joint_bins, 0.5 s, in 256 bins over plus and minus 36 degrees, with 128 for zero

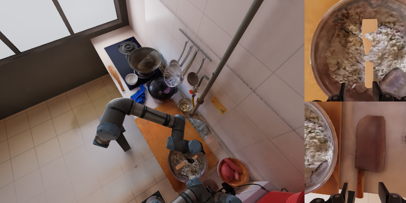R joints -90 -73 -127 -71 96 -3, 340 -455 239, -1 10 -99, 5 -99 -10, 50. L joints -134 -112 -89 -70 90 -45, 358 -178 217, -1 0 -100, 1 -100 0, 45. Camera 58 -215 1419, 25 40 -88, 85 -52 0

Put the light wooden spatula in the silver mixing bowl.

done
